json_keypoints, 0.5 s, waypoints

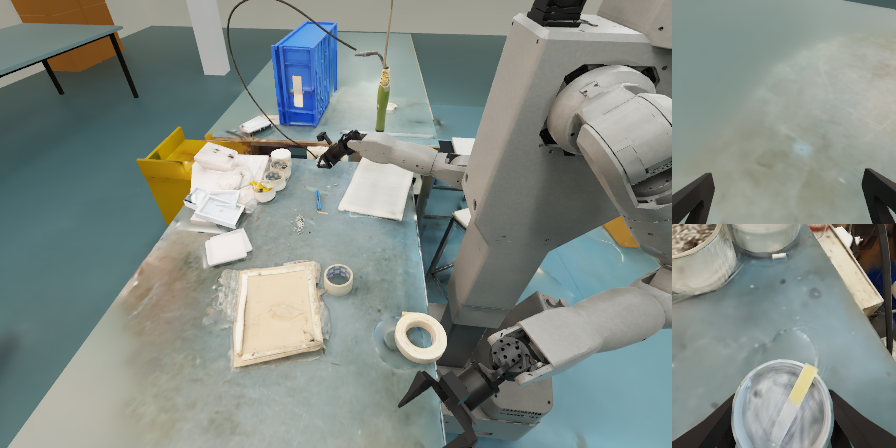R 608 -509 56, 67 -27 -69, -37 -93 0, 53. L 284 523 151, 77 52 -38, 56 -83 0, 90. Camera 412 736 819, 8 -74 -67, -99 -11 0
{"right": {"points": [527.5, -476.4, 138.5, 622.0, -474.8, 55.9, 595.0, -542.7, 56.0]}, "left": {"points": [191.4, 461.1, 196.0, 314.0, 477.4, 150.4, 253.2, 568.5, 150.9]}}

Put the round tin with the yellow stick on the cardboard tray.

{"right": {"points": [516.6, -327.5, 167.7, 601.1, -289.0, 84.5, 605.0, -356.4, 84.6]}, "left": {"points": [191.4, 461.0, 195.9, 314.0, 477.4, 150.2, 253.3, 568.3, 150.7]}}
